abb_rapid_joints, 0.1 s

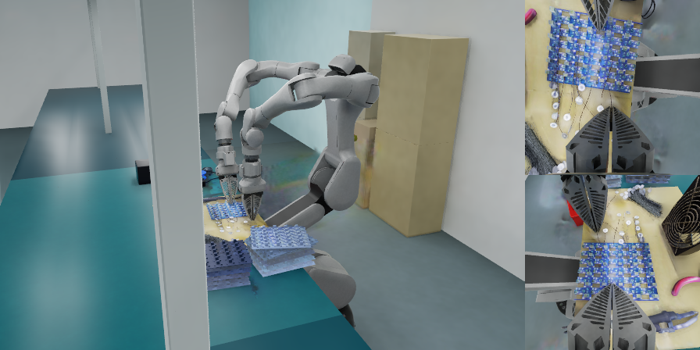R joints 15 -51 -128 -108 56 -28 28, 460 -82 19, 4 42 -91, 100 -8 0, 0. L joints -19 28 124 -108 -72 58 -18, 426 99 19, 0 0 -100, -100 -6 0, 2. Camera 961 1687 809, -32 -88 -34, -94 34 0
T_ROB_R: MoveAbsJ [14.9,-51.0,-127.6,-108.1,56.1,-27.8,27.9], vmax, fine, tool0;
T_ROB_R: g_MoveTo 0.0;
T_ROB_L: MoveAbsJ [-19.0,27.9,124.2,-108.0,-72.0,58.5,-18.3], vmax, fine, tool0;
T_ROB_L: g_MoveTo 1.5;

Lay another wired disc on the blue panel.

T_ROB_R: MoveAbsJ [14.8,-51.0,-127.7,-108.1,56.0,-27.8,27.7], vmax, fine, tool0;
T_ROB_L: MoveAbsJ [-18.7,27.7,124.3,-107.9,-71.7,58.3,-18.5], vmax, fine, tool0;
T_ROB_L: g_MoveTo 1.8;
